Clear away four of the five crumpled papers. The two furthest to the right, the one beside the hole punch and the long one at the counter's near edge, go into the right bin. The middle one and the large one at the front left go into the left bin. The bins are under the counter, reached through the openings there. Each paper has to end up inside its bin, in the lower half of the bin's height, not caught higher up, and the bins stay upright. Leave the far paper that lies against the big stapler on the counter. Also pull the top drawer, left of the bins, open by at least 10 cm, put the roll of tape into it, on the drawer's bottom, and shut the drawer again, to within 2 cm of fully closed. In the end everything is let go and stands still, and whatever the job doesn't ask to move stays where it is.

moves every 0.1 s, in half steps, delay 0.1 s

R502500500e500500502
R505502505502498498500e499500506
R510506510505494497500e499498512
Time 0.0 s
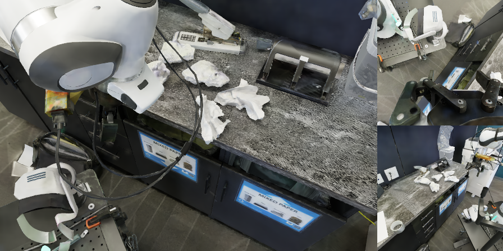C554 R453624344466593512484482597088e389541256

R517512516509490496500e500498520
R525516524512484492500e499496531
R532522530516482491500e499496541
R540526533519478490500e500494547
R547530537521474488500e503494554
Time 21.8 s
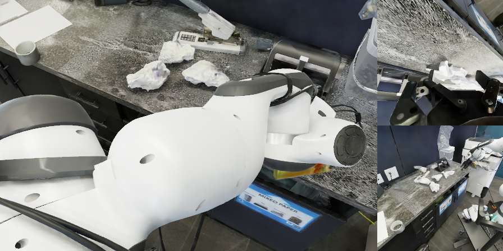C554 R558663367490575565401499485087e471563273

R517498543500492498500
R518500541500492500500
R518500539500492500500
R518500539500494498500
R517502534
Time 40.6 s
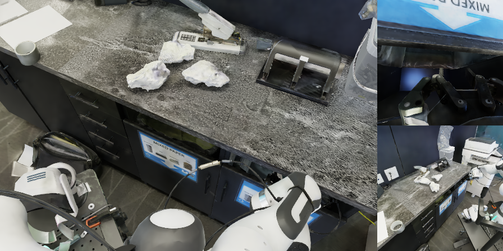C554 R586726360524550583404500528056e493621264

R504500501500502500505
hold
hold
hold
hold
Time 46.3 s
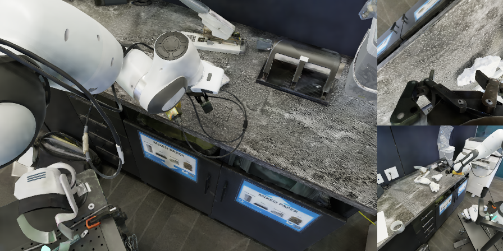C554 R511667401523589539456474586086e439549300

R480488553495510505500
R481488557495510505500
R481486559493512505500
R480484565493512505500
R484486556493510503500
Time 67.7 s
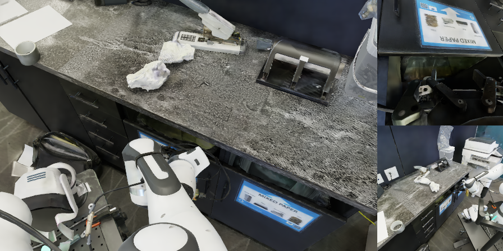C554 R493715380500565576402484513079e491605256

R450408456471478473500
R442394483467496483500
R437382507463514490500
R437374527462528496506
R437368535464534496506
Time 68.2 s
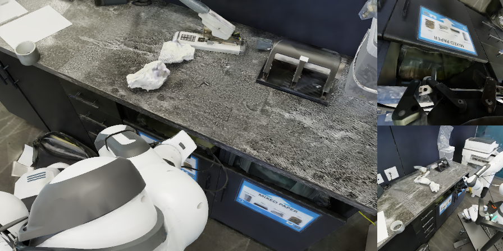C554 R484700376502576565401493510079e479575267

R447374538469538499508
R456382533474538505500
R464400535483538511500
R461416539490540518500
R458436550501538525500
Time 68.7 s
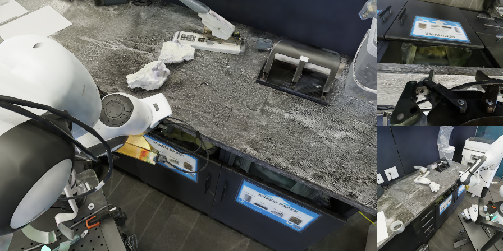C554 R473681384512585551407492536087e447547286

R454448560510538531500
R451458567515536536500
R449466573518536539500
R450466577520536541500
R447464583522536542500
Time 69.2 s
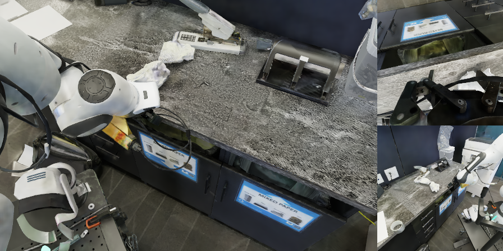C554 R467672391514585551422477559087e434542288

R442464588524536542500
R440464589526536542500
R444466586526534540500
R450470579523530536500
R458474571521526533500
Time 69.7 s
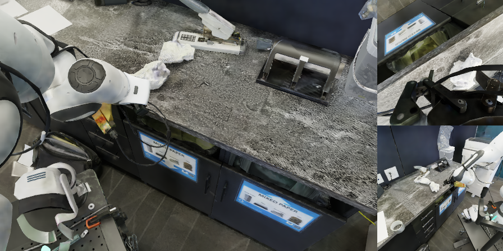C554 R459666402511581558445456571087e436543290

R469482557517518526500e574534510
R473484549514514521500
R476484546512512521500
R476484546512512519500
R476482544513510517500e553528510
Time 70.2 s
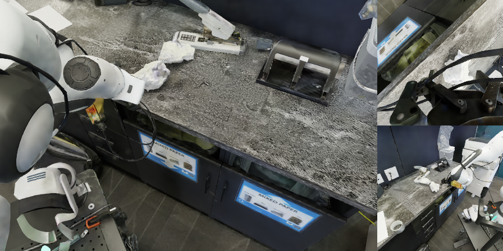C554 R456664407510578562459446574087e441546291

R475484542513510517500
R475484540511510517500
R477484540511510517500
R482486535509506514500
R485488530508504512500
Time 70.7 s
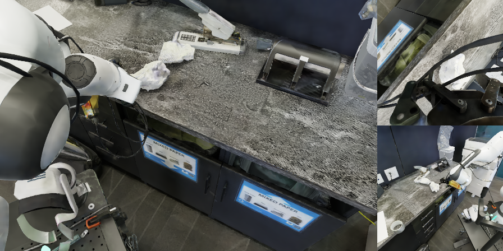C554 R453662411510576564467442574087e444548293

R488492526506502510500
R489492524506500510500
R489492522506500510500
R489492522504500509500
R492494519505500507500
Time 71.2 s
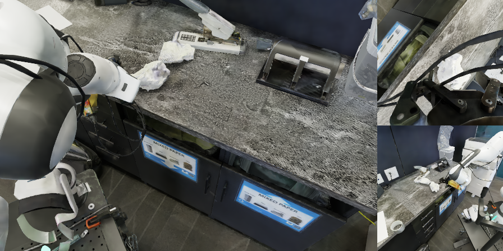C554 R453662412510575565470440574087e446549293

R495496513
R498500508
hold
R502502498
R501500496
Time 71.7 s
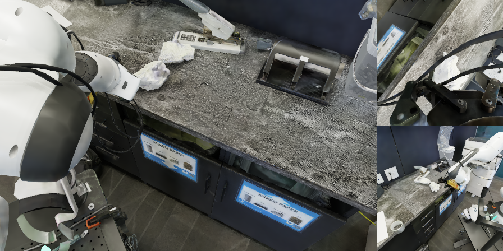C554 R452661415507574567472438573087e449551293

R501500496
R499498496
R499500496
R499500496
R501502496
R501502494
R501502494
R501502496
hold
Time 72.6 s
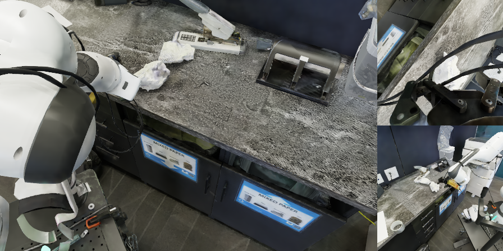C554 R452661414507574567472437573087e450551294

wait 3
R504522517
R507542534500498500500
R506556548
R501558560e541558566
R499558561e539558564
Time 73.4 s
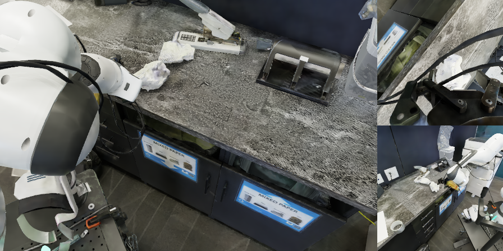C554 R453665416509575565470439574087e450553297

R500554555
R498546549
R497538542
R496534538
R497532534
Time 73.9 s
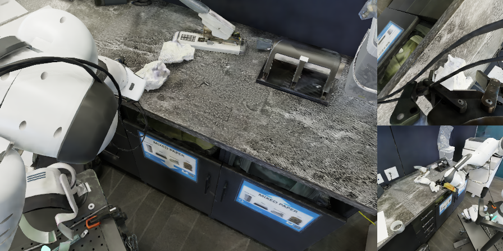C554 R454671422508575566470439573087e453558304

R495534532e511530533
R496534530e509530533
R494534527
R491530523
R491526521
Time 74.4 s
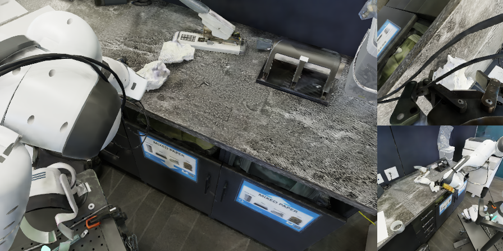C554 R454673425508575566470439573087e453560307

R492524517
R493524515
R491524514501498504460
R491524514499498504460
R491522512499500504460
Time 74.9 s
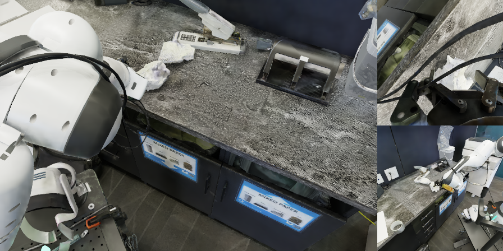C554 R454674426508574566470438573079e454561308

R494516509500500502460
R497506505502500502460
R500502500500500500460
R503504495500500500460
R503504495500500500460
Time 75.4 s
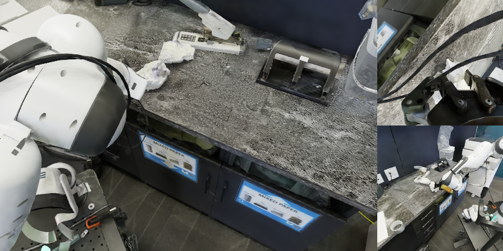C554 R453676428507574567470438572041e454563310

R503504495500500500460
R501504494498500500460
R501504494
R501504494
R501504494
R501504494
R501504494
R501504494
R501504494
R501504494
R501504494
R501504494
R501504494
R501504494
R507468479
R512434466
R512434466
R504440472
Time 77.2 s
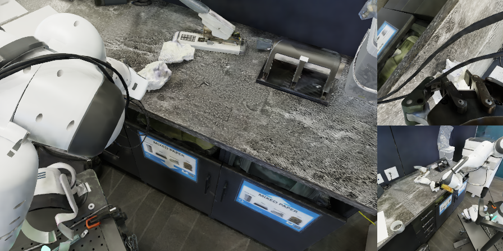C554 R455675427507575566472438573040e454562309

R492454482
R484468490
R481474494
R482474498
R486476499
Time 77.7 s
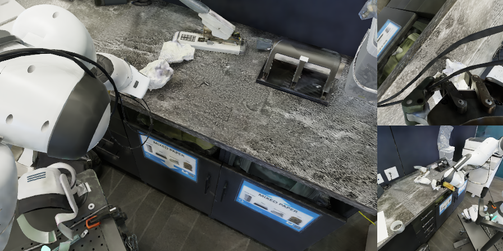C554 R456671424508575566471439573040e451557305

R492480498
R498488498
R500496498
hold
hold
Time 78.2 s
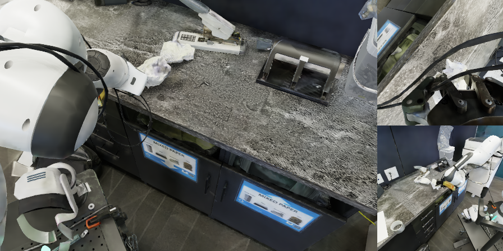C554 R455667423507575566469439573040e448554303

R501502504
R501502504
R501502504
R501502504
R501502504
R501502504
R501502504
R501502504
R501502504
R501502504
R501502504
R501500504
R501500504
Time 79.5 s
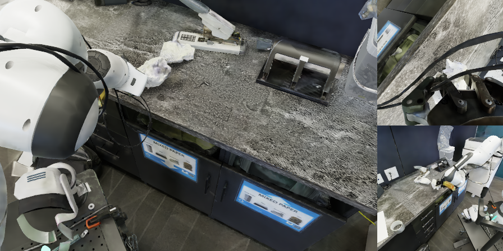C554 R454668423507575566470439573040e448554303

hold
hold
hold
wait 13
R512502472500496500490
R523502444500494498490
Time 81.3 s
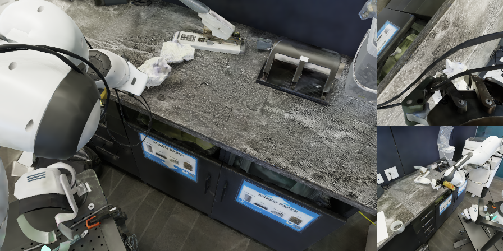C554 R455668424507575566470438573040e449555302

R532504417500490498490
R529504424500492500490
R526504420500492498490
R520502418500490498490
R520500410500488498490
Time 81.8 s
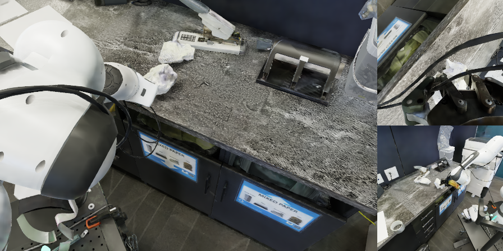C554 R461668413505574567466439571040e456554292

R514500427500490500490
R517502424500490500490
R515502421500488500490
R519500412500486500490
R513500429500488502490
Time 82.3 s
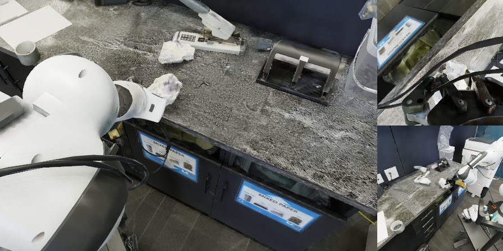C554 R466668399503574567460439569040e461554278

R516500426500488502490
R515500423500486500490
R519500412500484500490
R513500429500488500490
R516500426500488500490
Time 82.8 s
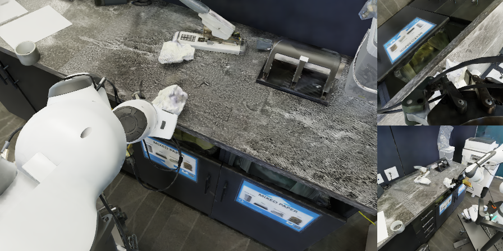C554 R472669385500574567455440566040e461554262

R514498425500488500490
R518498416500486500490
R515498432500488500490
R518498428500488500490
R519496424500488500490
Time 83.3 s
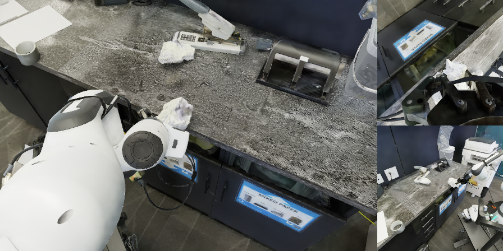C554 R477670371496574567451441563040e457554247

R523496415500486500490
R517496432500488500490
R517502430500488500490
R518506428500488498490
R520510427500488498490
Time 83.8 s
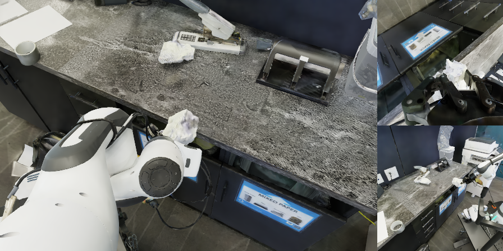C554 R482670358493574567446441560040e451554236

R524530429500490498490e478504471
R524550438500490500490e504512482
R518554453500492502490
R517564471502494502490
R517572487
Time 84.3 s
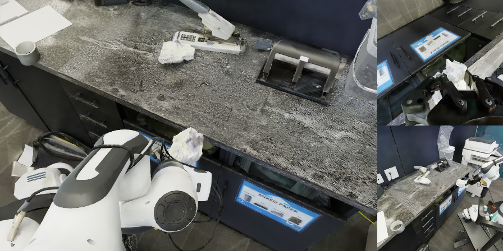C554 R487678345491575565442443558039e450557231

R520584494
R520562502
R522564503
R524568501
R527582498
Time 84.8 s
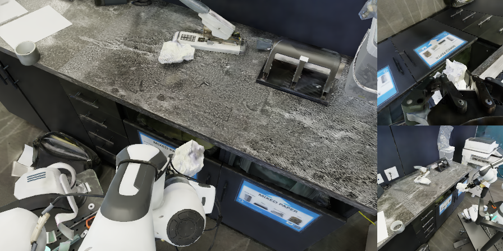C554 R488692343488575565442442556039e461564232

R522564501
R523568509
R524574513
R526574514
R526568539507504497490
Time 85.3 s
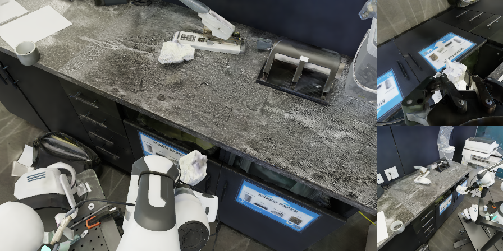C554 R491706342488575565442442557039e471575233

R527556563511504496490
R522538560511504498490
R521526574513504499490
R523518583513506497490
R524514579511506496490
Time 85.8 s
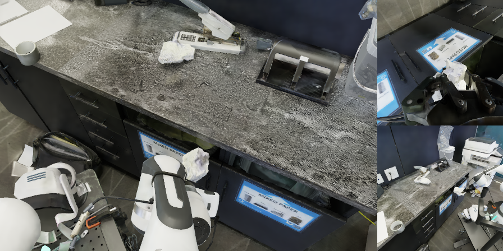C554 R494714351490572569442439554039e481589236

R522514587513506497490
R521514591513506495490
R519514580511504494490
R521514582514502493490
R522514587514500491490
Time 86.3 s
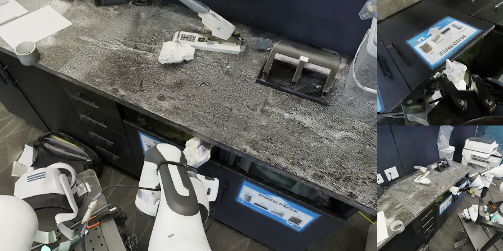C554 R496716366493567574441437551039e487601242

R524514585513498487490
R523514583514496483490
R520514578513494480490
R519514572511492478490
R520516566509492475490
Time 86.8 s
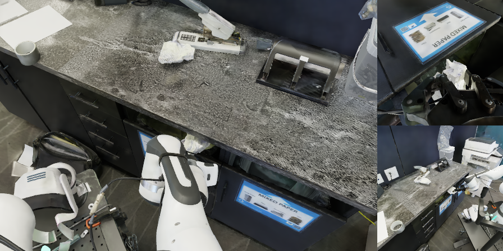C554 R498718381495562579434439544039e491613249

R521518564509492475490
R517516545506494481490
R516516540506494483490
R517516536505496485490
R517514534505496485490
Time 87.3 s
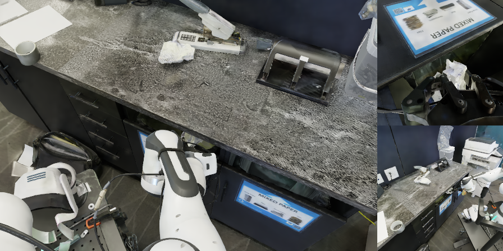C554 R499721391498558581424446536039e492622255

R515510526505498489490
R513510523505498489490
R512508521502498490490
R512508521502498490490
R512508521502498490490
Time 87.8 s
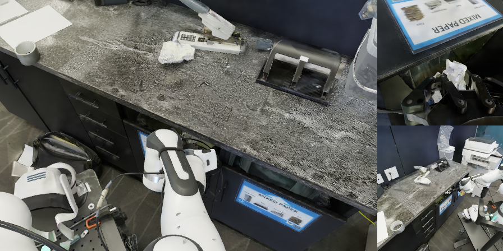C554 R500722395499556583420450532039e492627257

R510508521502498490490
R510508521502500490490
R509506514502500492490
R508504508501502494540
R509502504501502496540
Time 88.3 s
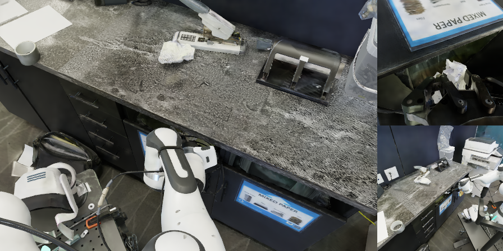C554 R501723399499555584417453530039e492629260

R510502500501502496540
R508500500498502498540
R508500500498502498531
R506500499498500498521
R502500500500500498512
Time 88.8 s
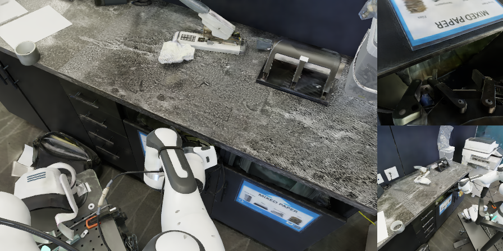C554 R502724399501554584417454531081e492630260

hold
hold
hold
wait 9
R498488471496492491500
R494480443492486480500
